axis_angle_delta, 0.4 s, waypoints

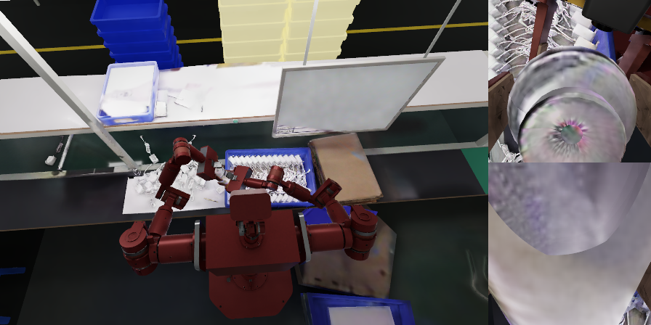R 378 106 235, 43 78 -46, 89 -45 8, 64. L 381 118 287, -7 -48 -87, -99 13 1, 64. Camera -169 23 1401, 47 -2 -88, -7 -100 -1

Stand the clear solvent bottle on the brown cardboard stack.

right position: 0.0 0.0 -0.1; gripper: 2.4
left position: 0.0 0.0 0.0; rotation: 0.23 0.52 0.82 0.1; gripper: 7.4
